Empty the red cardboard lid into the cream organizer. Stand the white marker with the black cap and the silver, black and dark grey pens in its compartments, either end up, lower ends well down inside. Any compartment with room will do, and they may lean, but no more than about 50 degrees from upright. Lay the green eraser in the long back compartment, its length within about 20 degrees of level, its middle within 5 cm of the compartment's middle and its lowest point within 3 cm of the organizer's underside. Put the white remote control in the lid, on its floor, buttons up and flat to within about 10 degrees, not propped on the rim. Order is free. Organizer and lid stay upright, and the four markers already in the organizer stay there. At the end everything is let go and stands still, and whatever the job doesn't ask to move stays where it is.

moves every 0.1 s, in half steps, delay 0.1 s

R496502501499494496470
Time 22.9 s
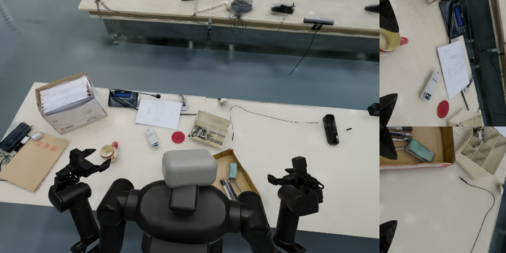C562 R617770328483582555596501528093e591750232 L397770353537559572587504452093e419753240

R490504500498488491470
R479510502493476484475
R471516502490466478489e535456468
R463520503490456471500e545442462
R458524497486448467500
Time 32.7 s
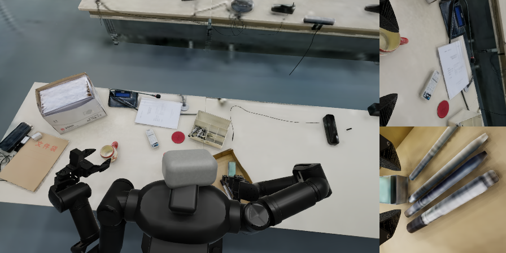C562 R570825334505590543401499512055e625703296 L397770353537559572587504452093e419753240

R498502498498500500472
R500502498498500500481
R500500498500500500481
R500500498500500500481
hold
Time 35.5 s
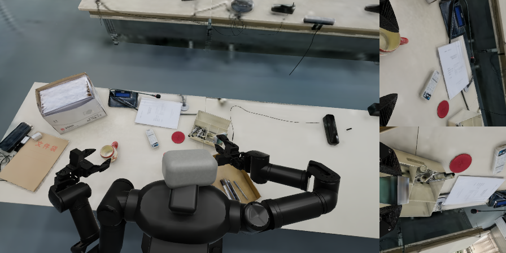C562 R545783380458552575518424563046e628700289 L397770353537559572587504452093e419753240

R493472566503542544490
R491474563502542541490
R492476560500544541490
R489474561499544543490
R486478560499544543490
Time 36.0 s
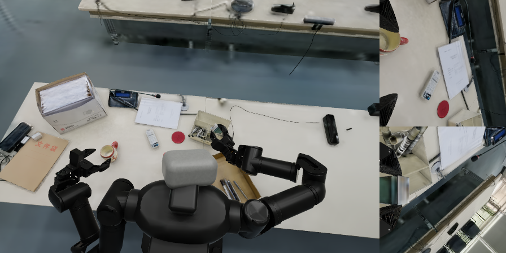C562 R544776396474537589569442544046e622707299 L397770353537559572587504452093e419753240

R488478561500546541490
R482480560498546538490
R480478559498546538490
R475478560498546540490
R475480560498546540490
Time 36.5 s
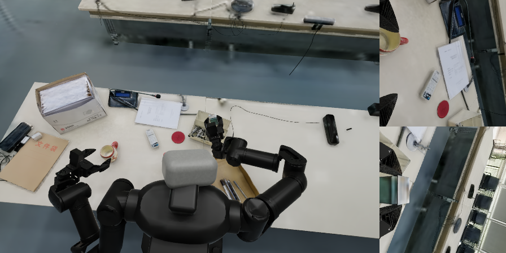C562 R541771411502534594596474507046e610717311 L397770353537559572587504452093e419753240

R476482556498544538490
R475484552499540536490
R479488543498532528490
R483490535499526522490
R490492527501520516490
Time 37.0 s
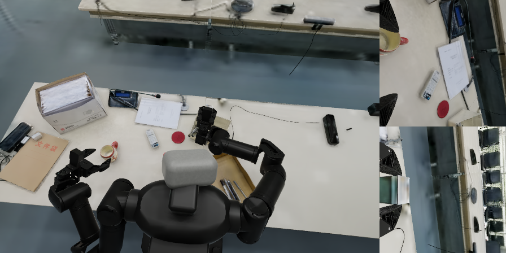C562 R536768424525541588595506470046e593726321 L397770353537559572587504452093e419753240

R492494519500512510490
R496498509499506506490
R497496504
hold
hold
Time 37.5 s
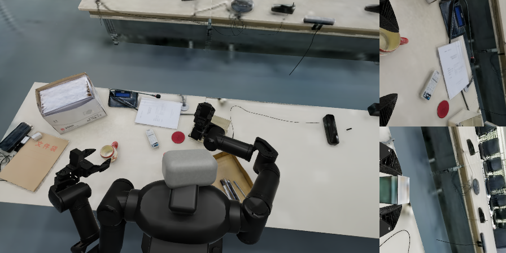C562 R535767426528542586593511464046e587729323 L397770353537559572587504452093e419753240

hold
R498514502
R498532502
R500562500
R500582498
R501592496
R499590496
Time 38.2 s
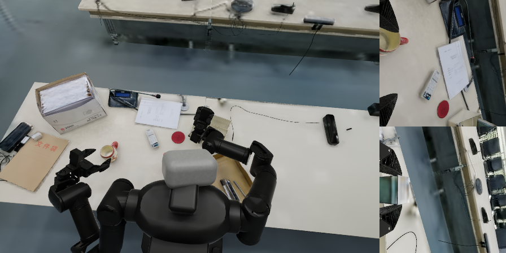C562 R535782426528542586593512464046e583734321 L397770353537559572587504452093e419753240

R500574498
R500562498
R500544500
R500536498
R500526498
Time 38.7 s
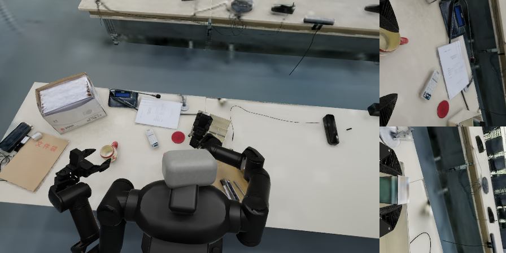C562 R535796426528543586593511464046e578740319 L397770353537559572587504452093e419753240

R500522500
R498512500
R498504500
hold
hold
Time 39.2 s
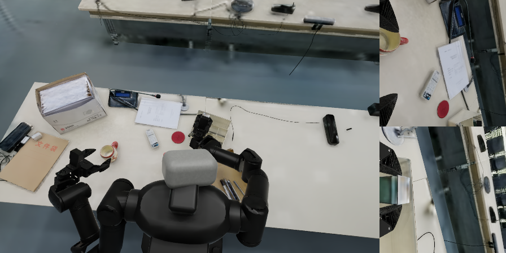C562 R535799426528543586593511464046e576742318 L397770353537559572587504452093e419753240

R500498502502500498514
R500498502502500498509
R498502500500500500506
hold
hold
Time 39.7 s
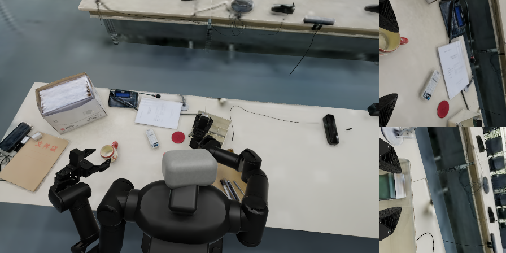C562 R535799426528542586593511464054e576742318 L397770353537559572587504452093e419753240

hold
hold
R502502498493498503500
R502502498486498507500
R508496502477498512500
R506496501470496516500
